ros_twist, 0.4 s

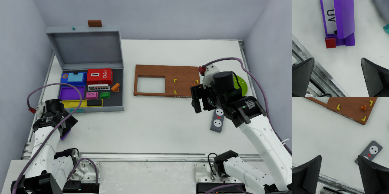R 236 -209 242, 65 26 -71, 38 -93 1, 67. L 155 378 77, 29 40 -87, 82 -58 0, 87. Camera -166 6 976, 49 0 -87, 1 -100 0

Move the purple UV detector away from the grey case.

right_twist: {linear: {x: 0.000, y: 0.000, z: 0.000}, angular: {x: 0.00, y: 0.00, z: 0.00}}
right_gripper: {position: 0.068}
left_twist: {linear: {x: 0.021, y: 0.011, z: -0.023}, angular: {x: 0.00, y: 0.00, z: 0.11}}
left_gripper: {position: 0.088}
